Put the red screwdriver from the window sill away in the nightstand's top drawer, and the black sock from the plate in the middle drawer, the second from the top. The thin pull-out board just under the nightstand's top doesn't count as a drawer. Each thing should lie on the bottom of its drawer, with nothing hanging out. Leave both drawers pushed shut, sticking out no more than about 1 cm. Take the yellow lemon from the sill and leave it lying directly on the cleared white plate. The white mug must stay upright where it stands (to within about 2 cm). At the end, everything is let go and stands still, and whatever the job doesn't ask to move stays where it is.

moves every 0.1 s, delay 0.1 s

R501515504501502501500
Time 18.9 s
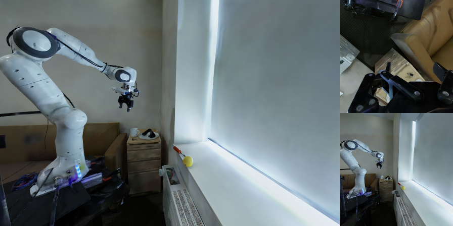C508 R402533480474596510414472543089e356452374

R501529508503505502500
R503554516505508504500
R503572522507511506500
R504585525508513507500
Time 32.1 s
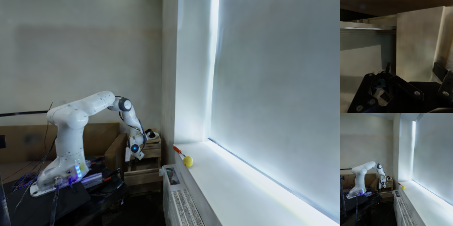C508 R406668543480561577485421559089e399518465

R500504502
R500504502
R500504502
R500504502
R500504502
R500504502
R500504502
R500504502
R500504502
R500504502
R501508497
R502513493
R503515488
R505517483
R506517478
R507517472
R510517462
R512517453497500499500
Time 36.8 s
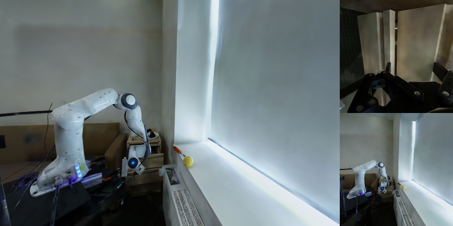C508 R420668492479560577484420558089e415510452

R536422478492480488495
R539409490491476486495
R537403498490473484492
R534404500490472484500
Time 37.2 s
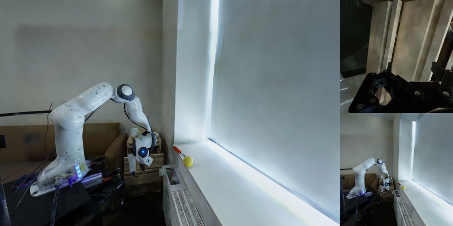C508 R435652487473568568462428558084e411496448

R531408499489471484494
R531412496489472484500
R534416495490472484494
R537419495490472484500
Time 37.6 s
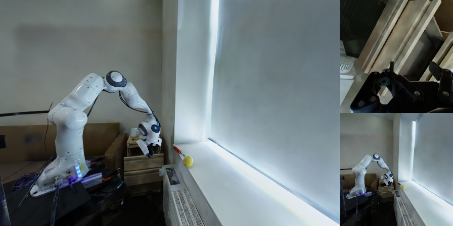C508 R448626489468580551433443548078e401478442

R542427494490472484493
R545434494490472484500
R549444492490472485495
R552453490490471486500
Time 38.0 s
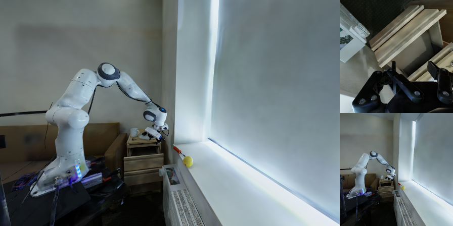C508 R464604490473590534412463529071e395470436

R558465486489471487494
R563474484489470487500e518515508
R572488481488469487494e526525514
R578498479487469487500
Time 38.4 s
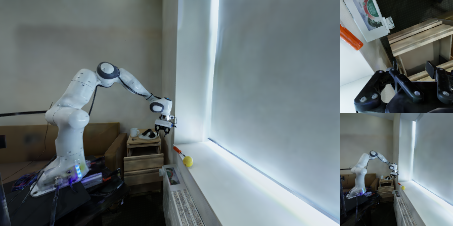C508 R483591489484597519402483505064e396470436

R578507479488470488495
R576513480488472489500
R562514483490477492500
R550512486491482494500
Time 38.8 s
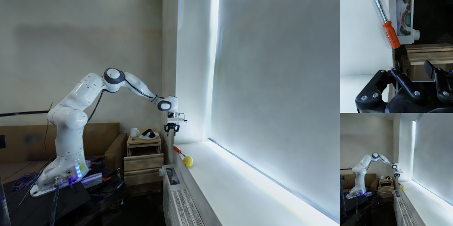C508 R506590485497600507403498478059e404479440

R531508490494488497500
R516503492496493500500
R506500493497496501500
R502499493498497502500
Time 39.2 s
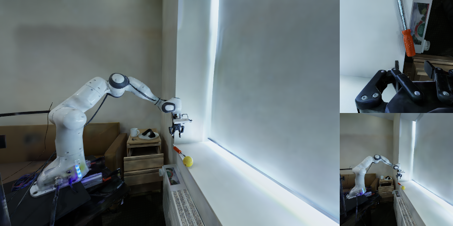C508 R515593483502600502406502467059e409485443

R500498492498498503500
R499499491498499503500
R498500492498499503500
R499500494
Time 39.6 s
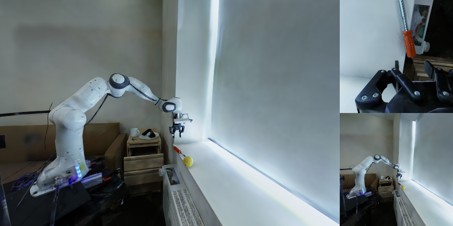C508 R516593483501600500406501466059e409486443

R498500498
hold
hold
hold
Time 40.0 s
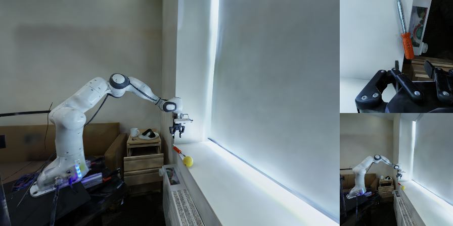C508 R516593481499600499406499465059e410486442

hold
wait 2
R501510495500496500500
R502521491500491500500
R503536486500485500500
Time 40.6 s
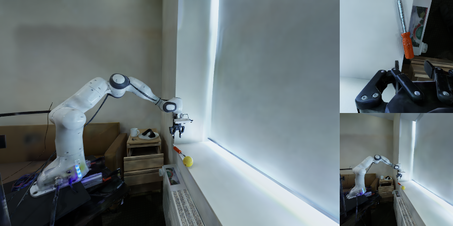C508 R516594481499600499407499463059e410487443

R504547483501481499500
R505549485502484498500
R503547488502488498500
R502542494502493498500
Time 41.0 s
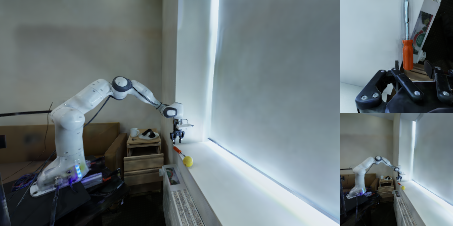C508 R516606477498600498415497448059e414491443

R501538500503497498500
R501533503503499497500
R502529504503500497500
R503519503503500497500
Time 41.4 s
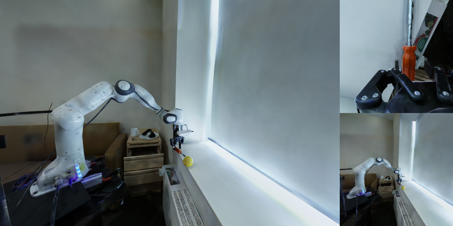C508 R516617475497600497417496444059e417496444

R504510503504501498500
R505504503504501498500
R505501504504501498500
R505500504504500497460
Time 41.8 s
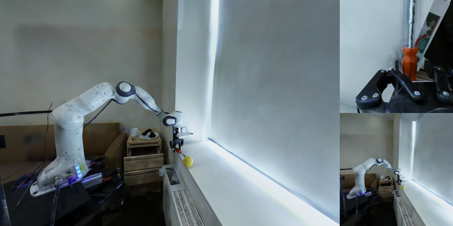C508 R515621475497600497417496444059e417498444

R504500505504500497460
R504500505503501498460
R503501504503501498460
R502501502503501498465
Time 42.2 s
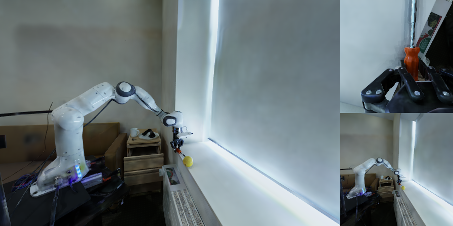C508 R516621475498600498417497444033e417498444

R502501501502500499470
R500501499501500499470
R498501499500500500470
R497501499
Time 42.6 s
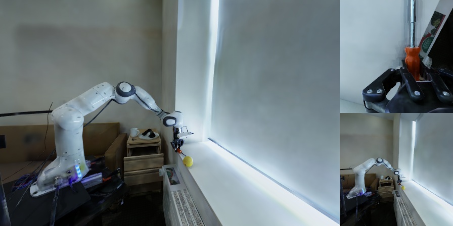C508 R517621476500600500417500445030e418498444

R497501499
R497501499
R497501499
R497501499
R497501499
R497501499
R497500499
R497500498
R497500498
R497500499
R497500499
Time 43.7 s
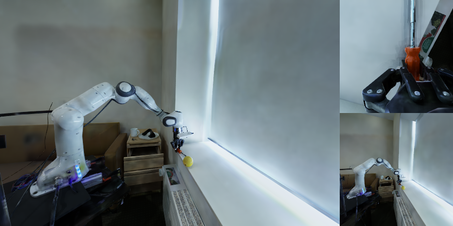C508 R517621476500600500417500445030e417498444

R498500499
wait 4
R500484500
R500469500
R500443500
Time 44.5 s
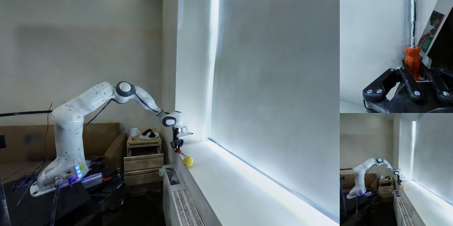C508 R516621476500600500417500445030e417497444

R501418500
R490407505500505499490
R476406510500510500490
R453430519499521500490
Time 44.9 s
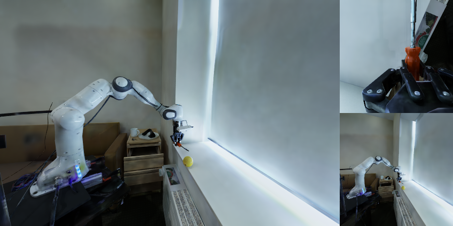C508 R516604477500600500416500445030e412489442

R436454525499529500490
R425476532498534500490e450460495
R422487536498537499490e452467496
R427490543499538498490
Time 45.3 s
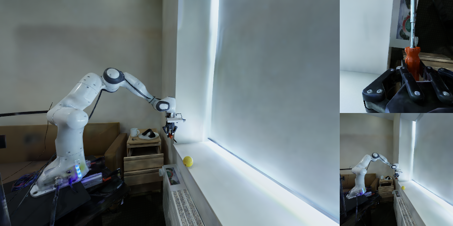C508 R497592487497600500405497469030e399476441

R433488547499539496490
R439487551499539496490
R443486554500539496490
R450492554500539495490
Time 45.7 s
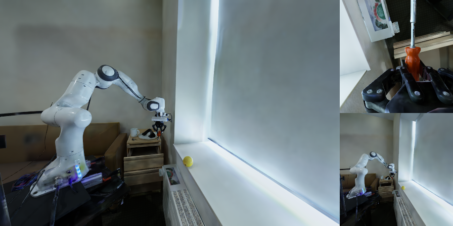C508 R472593502496600499400496506030e387471443

R455498553500540495490
R462510548501540496490
R469522545501540496490e482518523
R479539539500540495490
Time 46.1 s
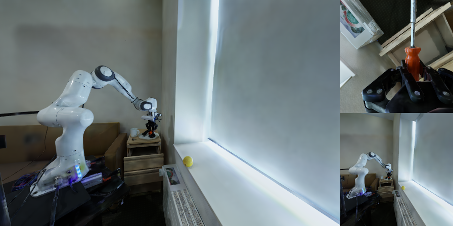C508 R452595517496600499409497542030e378472447

R485552536500540495490
R491566532500540496490
R495576530500540496490
R500583529500540496490
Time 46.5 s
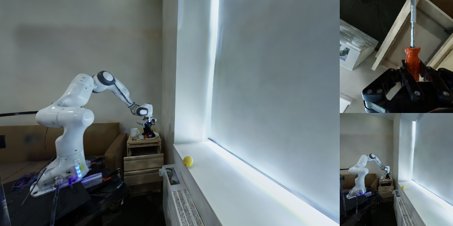C508 R442611523496600499432498574030e374479455

R502587530500539495490
R505585530501533495490
R507583530501528496490e511571532
R511579527502518497490e517569525
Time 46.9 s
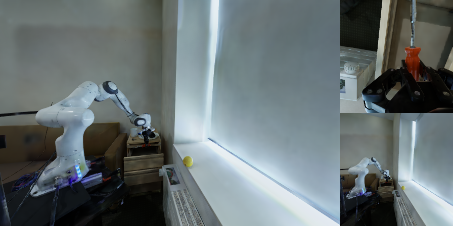C508 R437636525497600497463501593030e373495465

R515575525503511498490
R517565524503506498490
R517556523504504498490
R515544524504503498490
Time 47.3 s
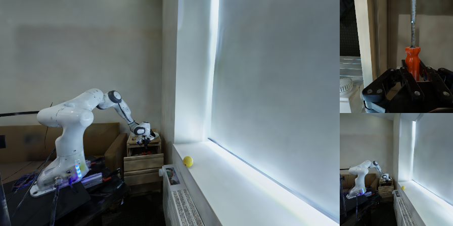C508 R436658525498600496473503596030e376511471

R513535525504502498490
R512527524504502498490
R511523524504502498490
R511516522504502499490
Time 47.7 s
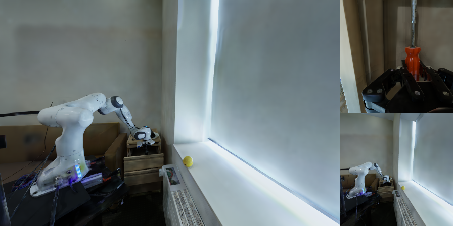C508 R437669526499600496473503596030e378521472

R511510521504502499490
R511506520504502499490
R510503520504502499490
R509502519504502499519
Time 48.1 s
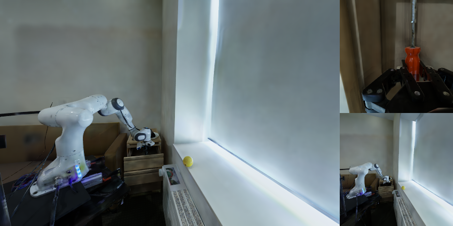C508 R438672527499600497473503596030e379524473

R509502518503502499519
R509502518503502499519
R508502516503502499512
R506502512
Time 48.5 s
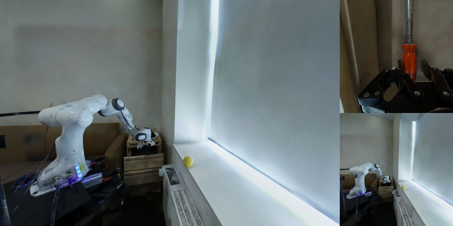C508 R439672529499600498474501597048e379525472

R503502507
R500501504
hold
hold
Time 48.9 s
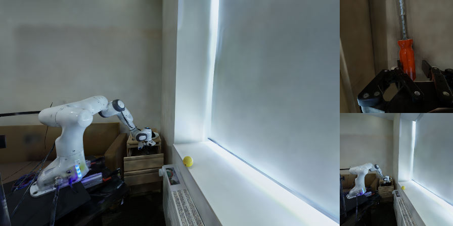C508 R440673531500600500475500597049e380527472

hold
R499499499
R499499499
R499499499
R499499498
R499499499
R499499498
R499499498
R499499498
R499499498
R500499498
R500498498
R500499498
R500498498
R500498499
R499498499
R499498500
R500483499
R500469499
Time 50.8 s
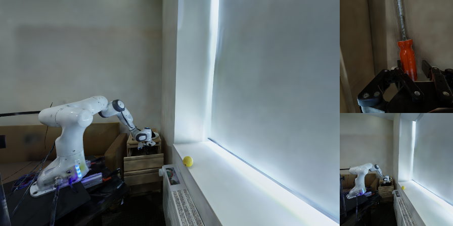C508 R440673531500600500475500597049e380527472

R501444498
R501425496
R498411488
R495404480498499502500
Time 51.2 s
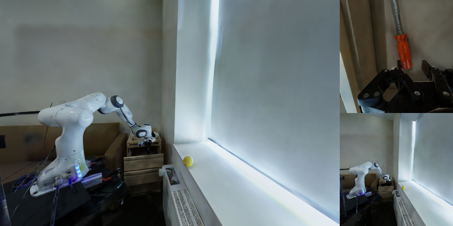C508 R442660533502600502476498597049e378517471

R492423452500498504506
R490444428503498505506
R489470407506498506511
R491486399509498505506e533436454
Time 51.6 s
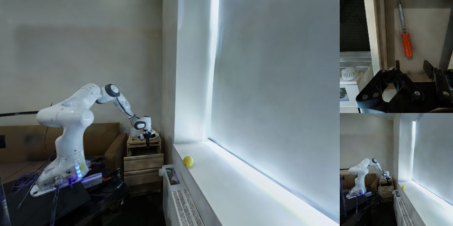C508 R442639524501600505477495597056e376496465

R490493399510498505512e544445451
R491493403511498505507
R493502416513498504512
R496511431514497504507
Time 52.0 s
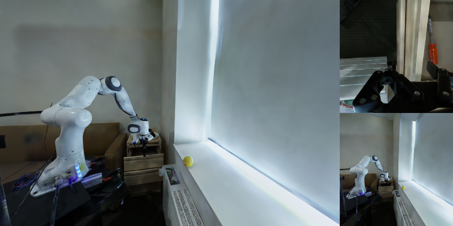C508 R439640493497599513478486597069e386483454

R499511457511497502506
R502530481510498501506
R503548501510498501506
R502566513510498501509
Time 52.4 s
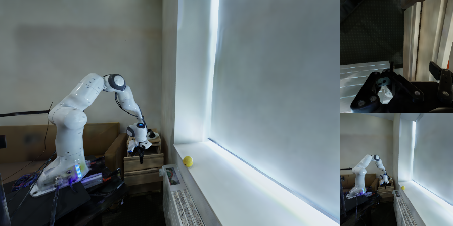C508 R438644476493597524478475594079e399481447

R505582518510498502505
R508581520510498502507
R511575521509499501500
R512555525507499500500
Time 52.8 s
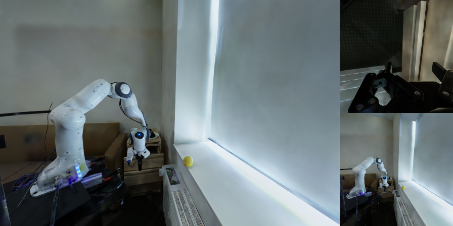C508 R434661477490595531477468592087e406493451

R512537529505500499500
R511521533504500499500
R509511535504500499500
R508508533503500499500
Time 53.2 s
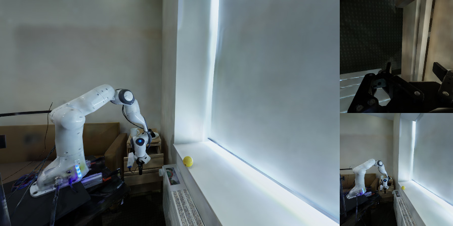C508 R434671481489593534477464591089e409504455

R506508531
R505509530
R504510530
R501511539
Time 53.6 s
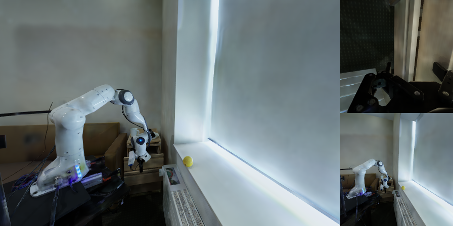C508 R433670489489593536477462590089e408504456

R498511551
R494510566
R491510577
R490510582
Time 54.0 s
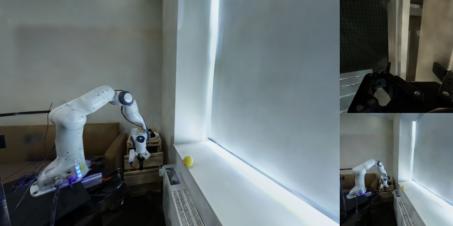C508 R431670498490593535477464590089e405506459

R489511584
R490511580
R491511575
R494511561
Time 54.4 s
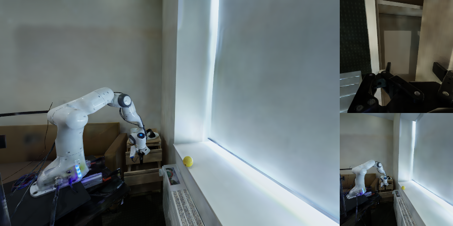C508 R426670517490593535477464590089e399510463

R498512550
R501511540
R504511534
R505510531
